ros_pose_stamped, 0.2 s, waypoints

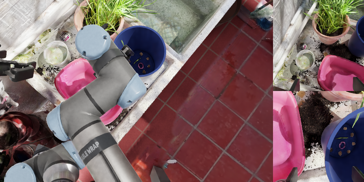R 484 136 231, 11 -6 -99, 87 -47 12, 88. L 371 364 411, 48 0 -88, -1 -100 0, 88. Camera 319 1 960, 15 6 -99, 36 -93 0
right_pose: {position: {x: 0.4838, y: 0.1362, z: 0.2310}, orientation: {x: 0.856, y: 0.513, z: 0.032, w: 0.053}}
right_gripper: {position: 0.0876}
left_pose: {position: {x: 0.3714, y: 0.3637, z: 0.4109}, orientation: {x: 0.968, y: -0.004, z: 0.249, w: 0.001}}
left_gripper: {position: 0.0876}

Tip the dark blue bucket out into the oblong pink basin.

right_pose: {position: {x: 0.4827, y: 0.1403, z: 0.2290}, orientation: {x: 0.854, y: 0.516, z: 0.032, w: 0.055}}
